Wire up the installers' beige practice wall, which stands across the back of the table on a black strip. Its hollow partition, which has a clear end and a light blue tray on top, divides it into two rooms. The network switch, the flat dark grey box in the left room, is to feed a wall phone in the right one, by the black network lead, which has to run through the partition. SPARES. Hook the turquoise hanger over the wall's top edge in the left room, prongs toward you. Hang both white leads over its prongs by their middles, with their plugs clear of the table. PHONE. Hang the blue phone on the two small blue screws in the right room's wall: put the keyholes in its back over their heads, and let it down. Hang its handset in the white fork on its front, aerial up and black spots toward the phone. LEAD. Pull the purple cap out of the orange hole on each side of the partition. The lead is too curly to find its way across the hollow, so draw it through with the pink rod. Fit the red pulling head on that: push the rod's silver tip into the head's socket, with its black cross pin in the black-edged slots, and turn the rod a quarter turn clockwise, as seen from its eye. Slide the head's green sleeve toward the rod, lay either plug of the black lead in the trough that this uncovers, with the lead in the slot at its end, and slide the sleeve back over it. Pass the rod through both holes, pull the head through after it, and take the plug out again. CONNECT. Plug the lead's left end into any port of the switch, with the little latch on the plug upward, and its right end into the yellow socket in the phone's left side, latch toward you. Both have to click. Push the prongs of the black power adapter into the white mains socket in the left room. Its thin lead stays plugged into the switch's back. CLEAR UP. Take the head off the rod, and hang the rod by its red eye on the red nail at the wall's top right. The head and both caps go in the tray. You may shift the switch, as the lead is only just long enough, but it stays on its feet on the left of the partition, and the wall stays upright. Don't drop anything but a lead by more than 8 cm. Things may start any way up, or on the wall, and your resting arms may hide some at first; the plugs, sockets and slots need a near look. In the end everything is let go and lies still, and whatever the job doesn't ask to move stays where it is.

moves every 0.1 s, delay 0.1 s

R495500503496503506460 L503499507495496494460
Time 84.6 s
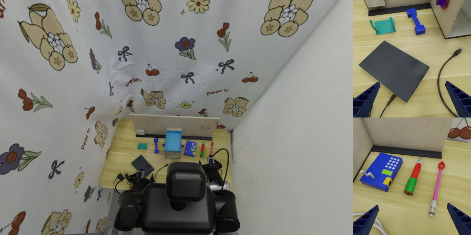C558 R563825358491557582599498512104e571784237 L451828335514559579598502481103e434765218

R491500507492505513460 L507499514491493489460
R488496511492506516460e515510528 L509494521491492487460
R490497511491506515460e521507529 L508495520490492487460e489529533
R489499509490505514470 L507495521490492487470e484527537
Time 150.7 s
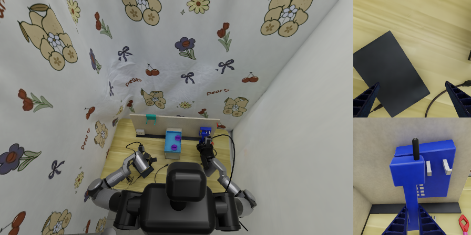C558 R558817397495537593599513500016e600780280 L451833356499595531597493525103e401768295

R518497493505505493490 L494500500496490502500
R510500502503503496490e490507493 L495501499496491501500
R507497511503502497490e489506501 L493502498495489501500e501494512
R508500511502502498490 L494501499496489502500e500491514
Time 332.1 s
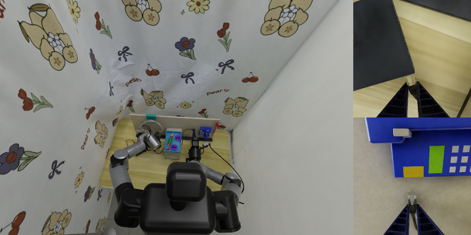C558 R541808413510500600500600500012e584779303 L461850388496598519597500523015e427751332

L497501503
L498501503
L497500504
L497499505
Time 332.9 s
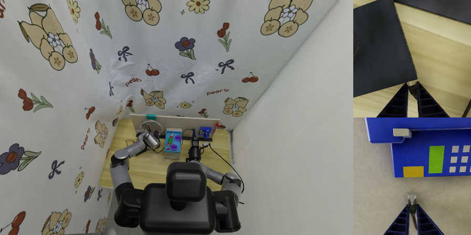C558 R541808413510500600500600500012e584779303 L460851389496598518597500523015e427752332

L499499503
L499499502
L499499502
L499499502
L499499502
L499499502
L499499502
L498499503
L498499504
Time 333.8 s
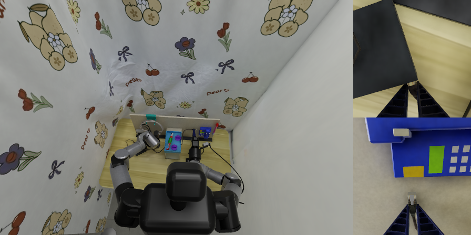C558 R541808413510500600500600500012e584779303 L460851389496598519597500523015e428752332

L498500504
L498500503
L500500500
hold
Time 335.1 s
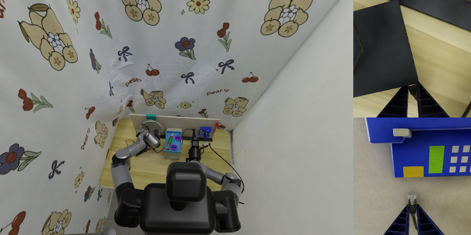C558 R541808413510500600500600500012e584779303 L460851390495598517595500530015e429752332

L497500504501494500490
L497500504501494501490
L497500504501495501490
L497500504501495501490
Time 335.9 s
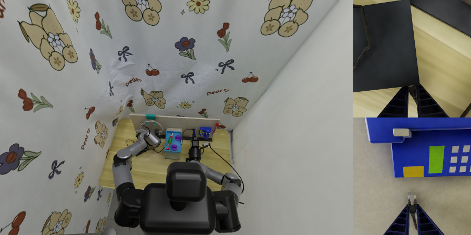C558 R541808413510500600500600500012e584779303 L459851390493598516592500540014e431753333

L497500504
L497499504
L497499504
L497500504
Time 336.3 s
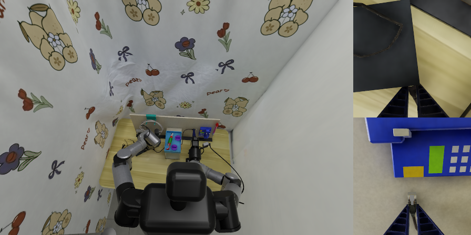C558 R541808413510500600500600500012e584779303 L459851390493598516592500540014e431753333

L497500504
L497500504
L497500504
L499500501
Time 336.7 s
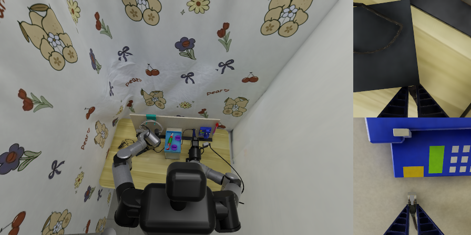C558 R541808413510500600500600500012e584779303 L459851390493598516592500540014e431753333

L500500499
L502500497500500500490
L503500495
L507500495499499499490
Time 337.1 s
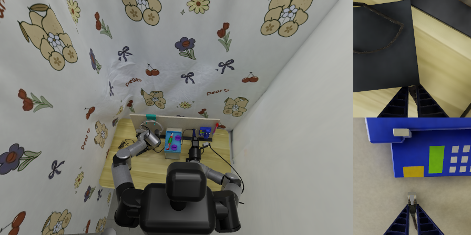C558 R541808413510500600500600500012e584779303 L459851391493598517591499540014e430752332

L510501495
L511501496498499500490
L513501497
L512501497499499499490
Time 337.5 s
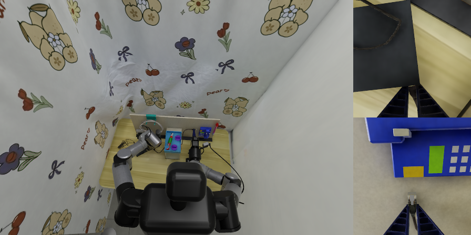C558 R541808413510500600500600500012e584779303 L461851390492598517591500542014e431753333

L511501497
L511501497499499499490
L512500497
L511500497
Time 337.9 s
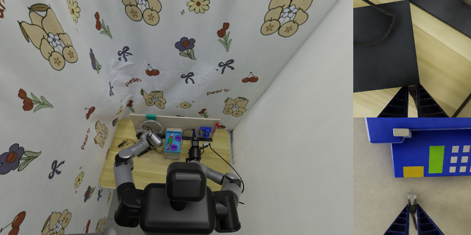C558 R541808413510500600500600500012e584779303 L463851390492598517590500544014e433753333

L509501497
L507501497
L507500497
L507500497
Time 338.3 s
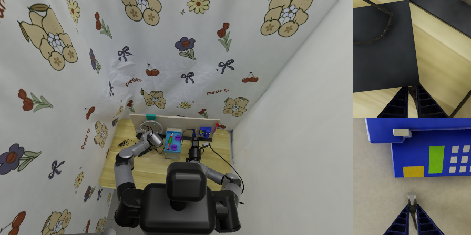C558 R541808413510500600500600500012e584779303 L464851390491598516590500544014e434753333

L507500497
L506500497
L505501498
L503501499
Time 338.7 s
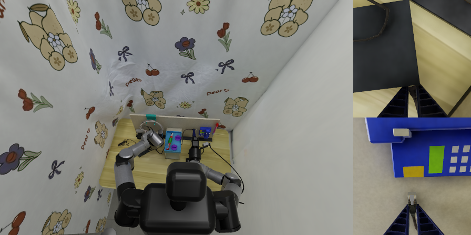C558 R541808413510500600500600500012e584779303 L465851389492598516590500544014e434753333

hold
hold
hold
L501500499500500500517
L501500499500500500517
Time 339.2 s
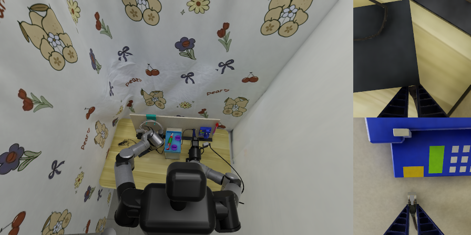C558 R541808413510500600500600500012e584779303 L465851389492598516590500544014e434753333

L501500500500500500514
L496500502
L497500501
hold
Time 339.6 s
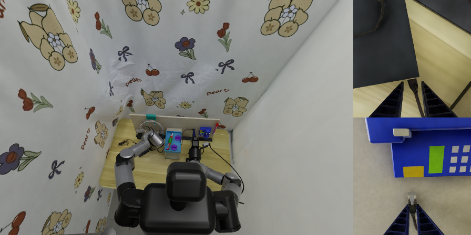C558 R541808413510500600500600500012e584779303 L466851389493599516590500544029e434753333

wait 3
L499493499
L501487498
L503480496
L504477494
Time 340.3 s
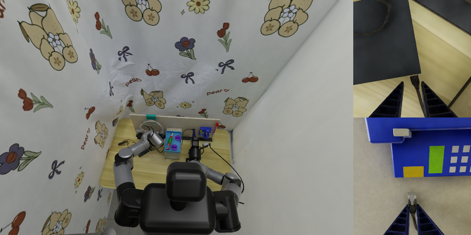C558 R541808413510500600500600500012e584779303 L465848388492598516590500544029e432751333

L499478489
L496480483
L492482478
L492484475
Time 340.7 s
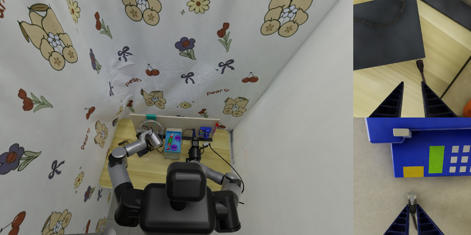C558 R541808413510500600500600500012e584779303 L464839383492598516590500544029e425747333

L495492484
L500498494
L502500499
L501500499
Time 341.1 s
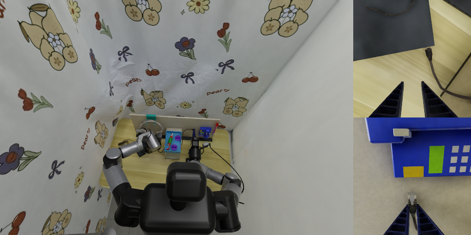C558 R541808413510500600500600500012e584779303 L462836378492598516590500544029e419744331

Le499504498
R504501500500498500490
R507501501500497501490 L501501499
R507501500
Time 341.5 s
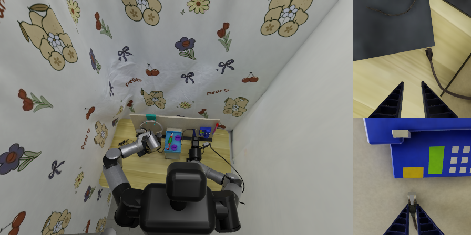C558 R542808413508500600500600500012e585779303 L462836378492598516590500544029e419745330

R504500500500498500490
R504501500500497500490
R506501500
R505501499
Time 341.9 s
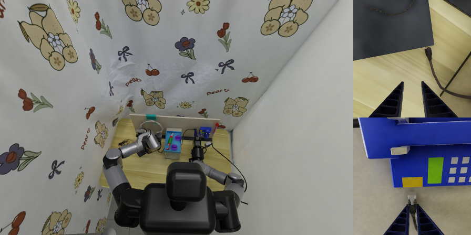C558 R544808413506500600499600500012e589777303 L462836378492598516590500544029e419745330

R506500500
R505500500
R502500500
hold
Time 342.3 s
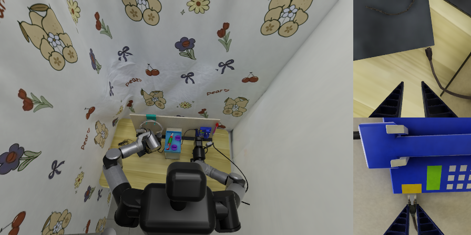C558 R546809413505500600499600500012e590777303 L462836378492598516590500544029e419745330

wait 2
R503500500
R506500501499500500490
R505500501
R505499500
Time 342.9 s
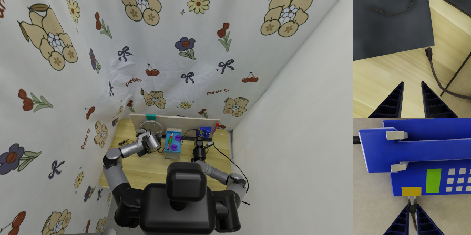C558 R547809413505500600499600500012e591776302 L462836378492598516590500544029e419745330

R506500500
R506500500
R503500500
R502500500
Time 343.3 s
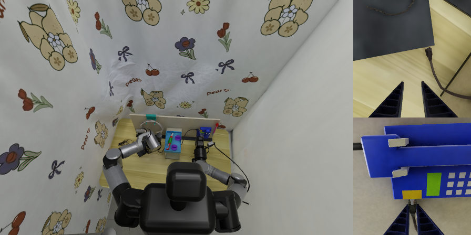C558 R548809413505501600499600499012e592776302 L462836378492598516590500544029e419745330

R502500500
R502500500
R502500501
hold
R503500500
R505500500500502500490
R506499500
R506500500
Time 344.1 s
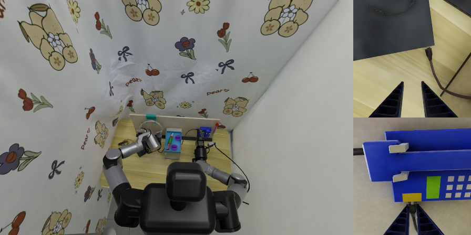C558 R550809413506501600499600499012e592776302 L462836378492598516590500544029e419745330

R507500500500503500490
R507500501500504500490
R506500501500505500490
R506500501500506499490
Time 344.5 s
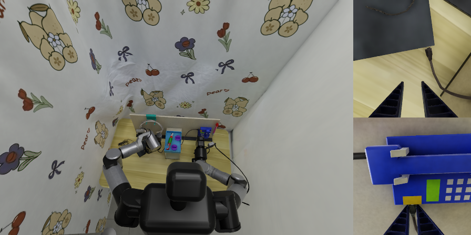C558 R551808413509501600499600499012e592776302 L462836378492598516590500544029e419745330

R505500501500502499490
R505500500500497500490
R505500500500493500490
R505500499500491499490
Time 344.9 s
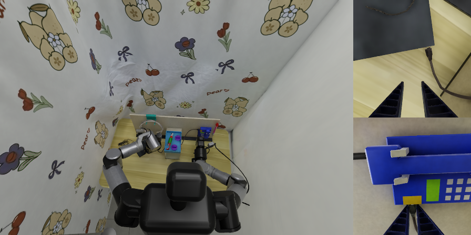C558 R551808413507501600499600499012e592776302 L462836378492598516590500544029e419745330

R505500500500498499490
R505500502500506499490
R505500502500506500490
R504500501
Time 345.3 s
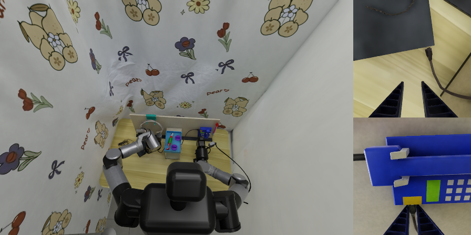C558 R551809413505501600499600499012e594775301 L462836378492598516590500544029e419745330

R504500501
R505500501
R505500501
R504500501
R504500501
R504500501
R502500501
R499500501
hold
R497500501
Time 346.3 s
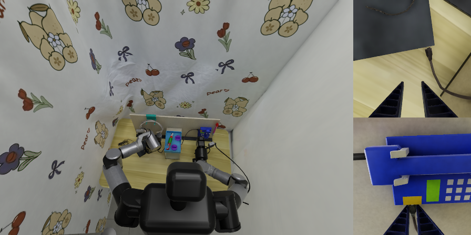C558 R551809413507501600499600499012e593776302 L462836378492598516590500544029e419745330

R494500501
R495500501
R496499500
R497499500
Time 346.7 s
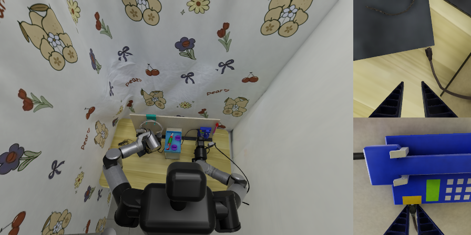C558 R550809413507501600499600499012e592776302 L462836378492598516590500544029e419745330

R497500500
R497500500
R497499500
R497499500
R497500500
R498500500
R498500500
R498500500
R498500500
R498500500500500500517
R498500500500500500517
R499500500500500500513
R503500500
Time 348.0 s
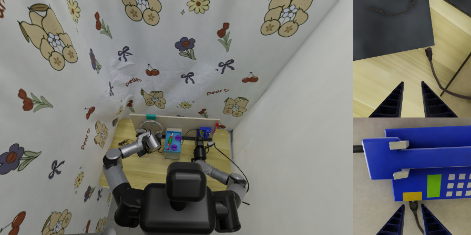C558 R549808413507501600499600499027e591776302 L462836378492598516590500544029e419745330

R503500500
R502500500
R502501500
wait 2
R501501492
R500500484
R497499476
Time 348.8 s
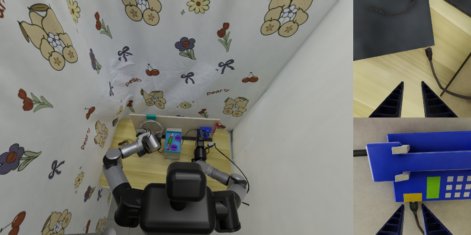C558 R550808411508501600499600499027e592776301 L462836378492598516590500544029e419745330

R496498474
R497499481
R498498485
R498496486
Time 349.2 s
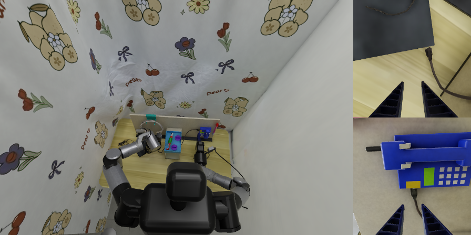C558 R549808403508501600499600499027e595777296 L462836378492598516590500544029e419745330

R497497486
R498498489
R498498491
R499498492
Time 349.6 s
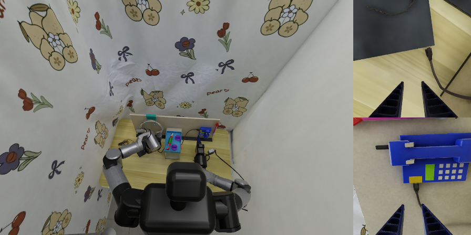C558 R549807398508501600499600499027e597777294 L462836378492598516590500544029e419745330

R498498493
R499499493
R498499493
R499499495
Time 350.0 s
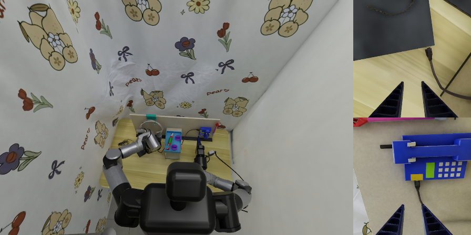C558 R548806395508501600499600499027e598777292 L462836378492598516590500544029e419745330

R499499497
hold
hold
hold
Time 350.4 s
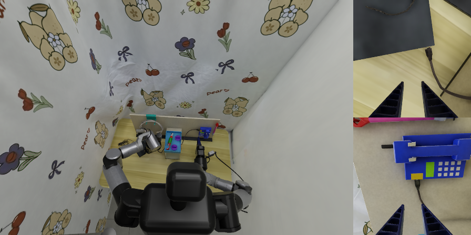C558 R548806394508501600499600499027e598777292 L462836378492598516590500544029e420746331

L504508512498493498500
L507516523496487497500
L505511518498490498500
L502509516499492499500
L504511517498491499500
